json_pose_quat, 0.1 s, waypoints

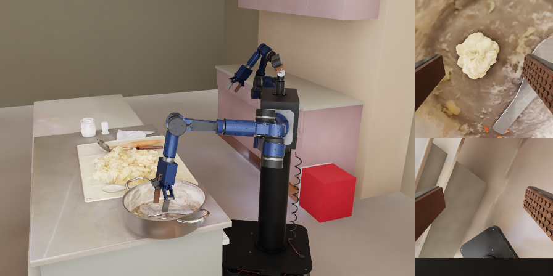R 251 -504 219, 56 2 -83, -53 -76 -37, 75. L 396 794 86, 16 16 -97, 60 -80 -3, 74. Base. Camera 28 2143 863, 13 -93 -34, -99 -14 0
{"right": {"position": [0.251, -0.504, 0.219], "rotation": [0.108, -0.898, 0.327, -0.274], "gripper": 0.075}, "left": {"position": [0.396, 0.794, 0.086], "rotation": [0.049, -0.943, -0.313, -0.103], "gripper": 0.074}, "base": [0.000, 0.000, 0.000]}

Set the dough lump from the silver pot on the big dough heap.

{"right": {"rotation": [0.108, -0.898, 0.326, -0.274]}, "left": {"position": [0.395, 0.796, 0.076], "rotation": [0.053, -0.942, -0.311, -0.113], "gripper": 0.075}}
